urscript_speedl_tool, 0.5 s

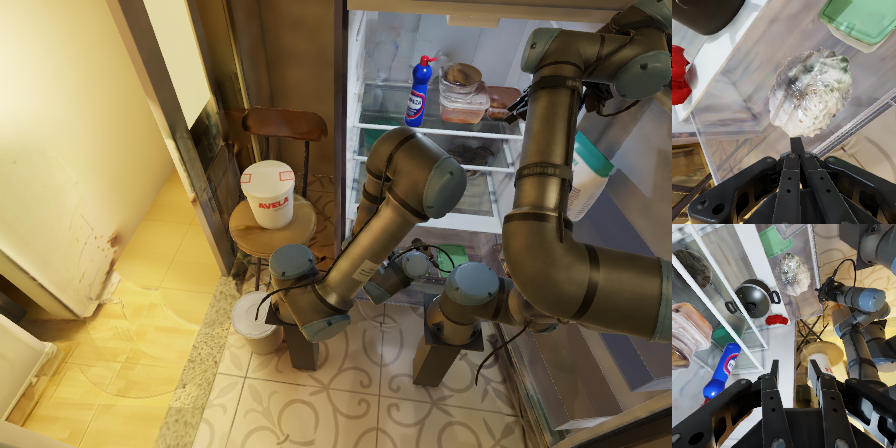R 420 525 786, -44 86 27, -42 7 -91, 36. L 207 1121 753, -4 83 56, 62 46 -64, 0. Camera 1384, 0 77 64, 100 0 0

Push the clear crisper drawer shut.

speedl(in_tool([0.000, 0.000, 0.000, 0.00, 0.00, 0.00]), a=5) # right
rq_move(150) # right
speedl(in_tool([-0.110, -0.005, 0.013, 0.07, -0.24, -0.42]), a=5) # left
rq_move(255) # left
